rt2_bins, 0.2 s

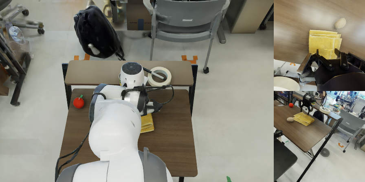R 695 47 79, -2 0 -100, -34 94 1, 71. Camera 245 2 1034, 51 3 -86, 5 -100 -1

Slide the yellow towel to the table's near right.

0 127 128 112 128 128 128 59
